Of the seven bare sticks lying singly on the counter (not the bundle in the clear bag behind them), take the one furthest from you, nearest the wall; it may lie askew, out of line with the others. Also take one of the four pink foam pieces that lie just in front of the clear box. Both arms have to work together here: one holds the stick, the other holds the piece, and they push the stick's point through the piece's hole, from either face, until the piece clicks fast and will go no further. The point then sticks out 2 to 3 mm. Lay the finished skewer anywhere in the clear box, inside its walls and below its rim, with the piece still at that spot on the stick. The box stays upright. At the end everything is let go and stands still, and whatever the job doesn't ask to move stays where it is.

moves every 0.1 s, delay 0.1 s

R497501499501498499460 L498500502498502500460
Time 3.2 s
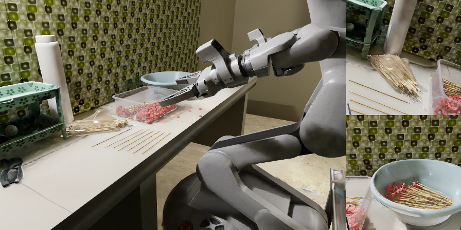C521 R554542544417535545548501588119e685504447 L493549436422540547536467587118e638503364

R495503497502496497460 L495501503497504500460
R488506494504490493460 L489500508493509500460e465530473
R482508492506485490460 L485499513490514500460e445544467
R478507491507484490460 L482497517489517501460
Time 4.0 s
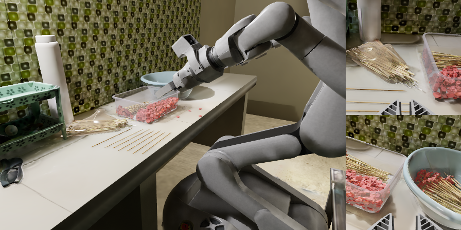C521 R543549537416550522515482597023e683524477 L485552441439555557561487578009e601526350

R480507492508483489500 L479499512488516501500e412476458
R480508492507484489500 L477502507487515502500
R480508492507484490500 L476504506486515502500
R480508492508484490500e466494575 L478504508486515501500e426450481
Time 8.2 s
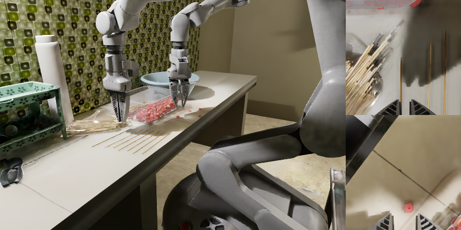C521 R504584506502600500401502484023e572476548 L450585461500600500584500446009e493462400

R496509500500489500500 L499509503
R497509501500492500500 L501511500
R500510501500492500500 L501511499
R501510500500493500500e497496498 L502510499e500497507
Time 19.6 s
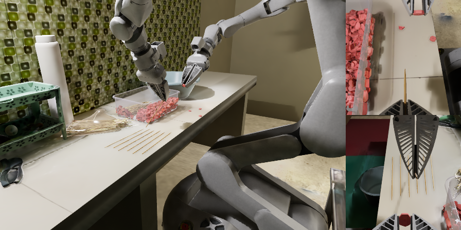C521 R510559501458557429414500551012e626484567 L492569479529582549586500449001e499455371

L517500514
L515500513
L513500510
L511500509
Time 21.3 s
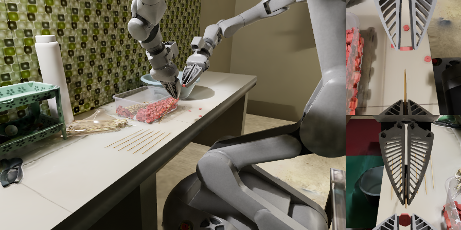C521 R510559501458557429414500551012e626484567 L502569488529582549586500449001e497455376

hold
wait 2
L502499502
L503498505
L504498506
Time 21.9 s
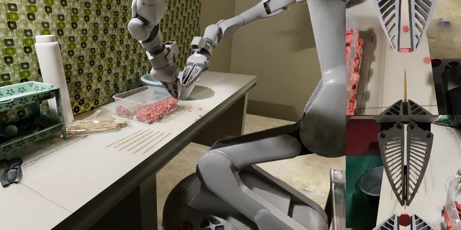C521 R510559501458557429414500551012e626484567 L503569488529582549586499450001e497455376

L503499503
L502498503
L502498504
L503497505
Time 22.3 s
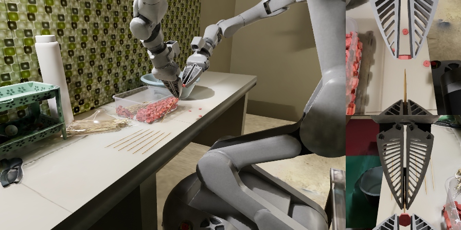C521 R510559501458557429414500551012e626484567 L504568490529582549586499450001e497455377

L503497505
L501498504
L500499502
hold
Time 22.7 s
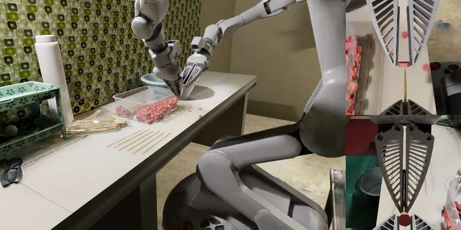C521 R510559501458557429414500551012e626484567 L505568491529582549586499449001e496455378

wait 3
L502496504
L504492508
L503494506
L501498502
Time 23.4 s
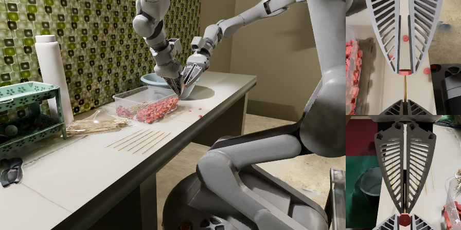C521 R510559501458557429414500551012e626484567 L505566493529582549586499450001e496454379

hold
hold
R500501500500500500523
R500501500500500500523
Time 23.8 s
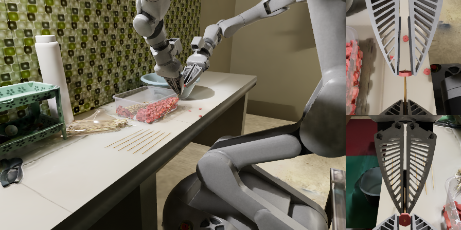C521 R510559501458557429414500551016e626484567 L506566493529582549586499450001e496454379

R500500500500500500514
hold
hold
hold
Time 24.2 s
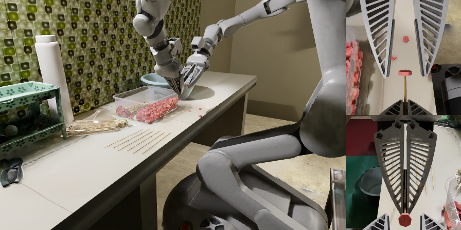C521 R510559501458557429414500551033e627484567 L506566493529582549586500450001e496453380

hold
R505496507 L501499502498499503500
R509491513500498500500 L501499503496498506500
R514487522500496500500 L503497506493499509500
R516487530501495501500 L504496509492499511500
R512489527501496501500 L504496508493499510500
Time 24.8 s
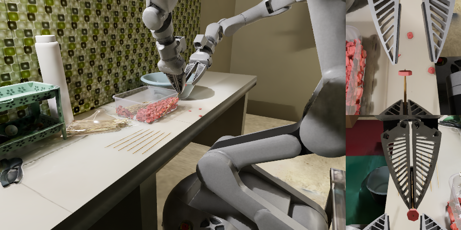C521 R515557506462557427412501547033e629483567 L506565496520587545587505452001e496450385

R513491527501497501500 L503496511492499510500
R517493530501496501500 L501495516492499512500
R514495528501496501500 L500496515493499510500
R514497528501496501500 L495498516492499510500
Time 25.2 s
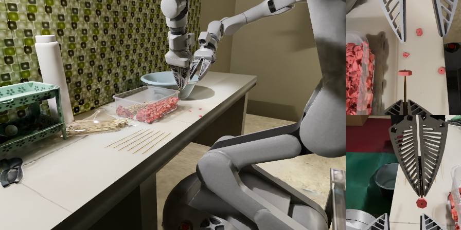C521 R522554516466557425409501542033e632482567 L508563502506593536587513452001e495445399

R518500529500496501500 L489498521491498512500
R516502526500497501500 L492498520493499510500
R512502518501497500500 L487500520492499511500
R509500514 L479501523490498514500
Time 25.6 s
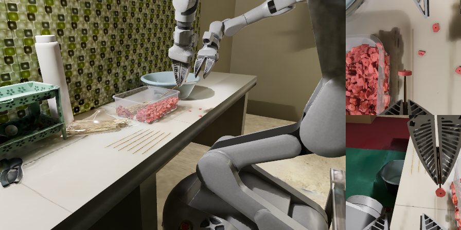C521 R529555526470557423407501537033e633483567 L504562509491596526586520453001e499442418

R504500508 L477503525491498513500e533486560
R501500503 L476506523493499510500e534488550
L474506526498500506500
L475511523
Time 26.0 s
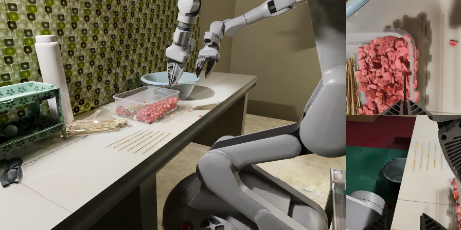C521 R531555528471557423407501536033e633483567 L495565518476596515583528452001e510439439

L476519517
L479524515
L484527511e508518516
Re497494501 L488527508
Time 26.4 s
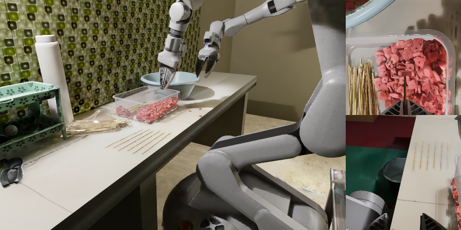C521 R530555529470557423407500536033e633483567 L485572525475596515583529452001e514444446

Re496493502 L492519506
R493493503 L494517503
R498498501 L495517502
L496516500
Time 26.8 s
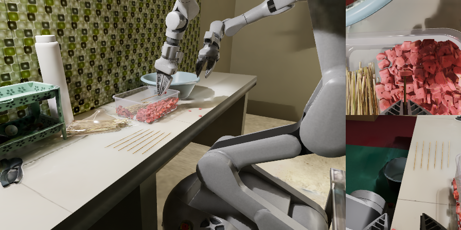C521 R531554529471557424407500536033e632481567 L482579528475596516583529452001e516449450

L496513500
L496510500
L497509500
Re496493501 L497506499
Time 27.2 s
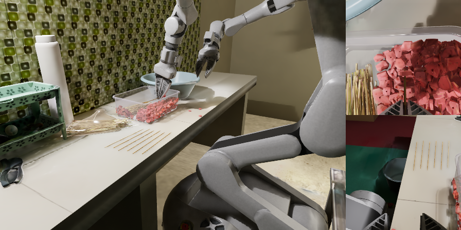C521 R531554529471557424407500536033e632481567 L481584529475596516583529452001e516453451

Re496492502 L497505498
R495495502 L497506499
L497507499
R502503500 L497507499
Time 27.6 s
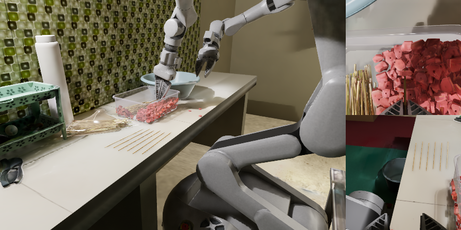C521 R530554529470557424407500536033e632479568 L481586529475596516583529452001e517454452

R502502500 L497505498
L498503498
Re497495501 L498502498
Re497495501 L498502498
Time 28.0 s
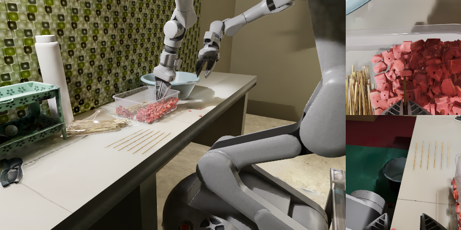C521 R531555529471557423407501536033e632479568 L481587529475596516583529452001e517455452

R497497501 L497501498
L497501499
hold
hold
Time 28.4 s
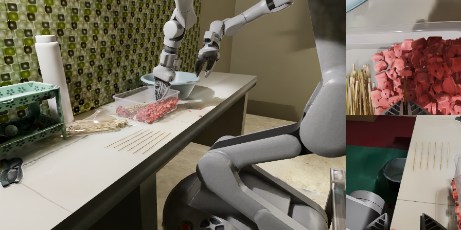C521 R530554529471557424407500536033e631478568 L480587529475596515583529452001e517455452

hold
hold
hold
L500500500500500500512
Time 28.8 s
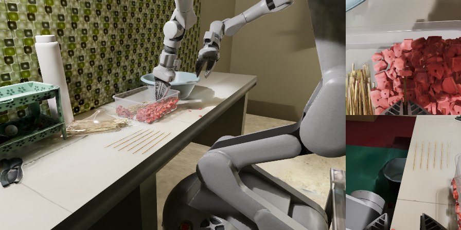C521 R531555529471557423407500536033e631478568 L480587529475596515583529452001e517456452

L500500500500500500512
L500500500500500500508
hold
hold
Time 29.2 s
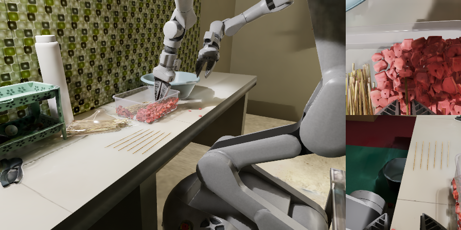C521 R531555529471557423407500536033e631478568 L480587529475596515583529452011e517456452

hold
L502493499
L503487498
L505469496
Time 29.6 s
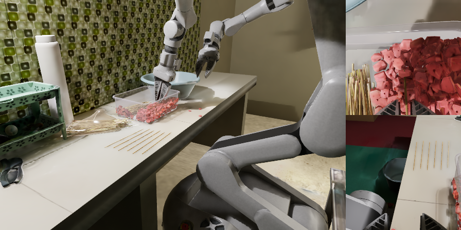C521 R531555529471557423407500536033e631478568 L481586529475596515583529452011e517454451

L507455494
L506447494
L505447494
L503460495
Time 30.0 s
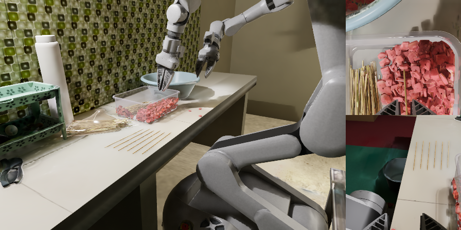C521 R531555529471557423407500536033e631478568 L484570527476596515583529452011e515443447

L502474496
L502488497
L502495498
L502499498
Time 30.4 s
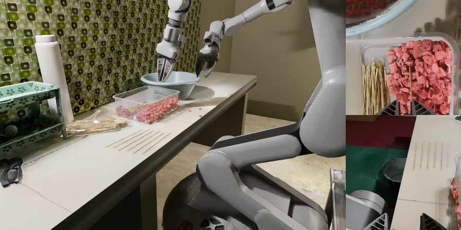C521 R531555529471557423407500536033e631478568 L485561526475595516582530452011e516436445

L502499499
L502499499
L502499499
hold
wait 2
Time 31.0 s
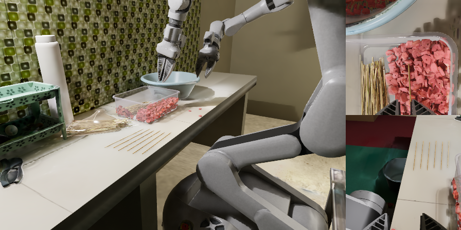C521 R531555529471557423407500536033e631478568 L485561526475596515583529452011e516436444

hold
hold
hold
hold
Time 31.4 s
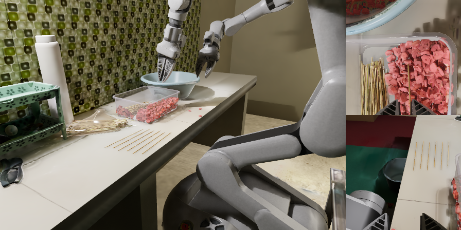C521 R531555529471557423407500536033e631478568 L485561526475596515583529452011e516436444

hold
hold
hold
hold
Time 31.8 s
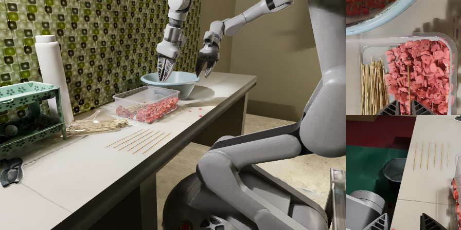C521 R531555529471557423407500536033e631478568 L485561526475596515583529452011e516436444

hold
hold
hold
hold
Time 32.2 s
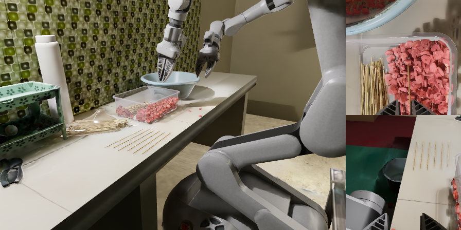C521 R531555529471557423407500536033e631478568 L485561526475596515583529452011e516436444

done
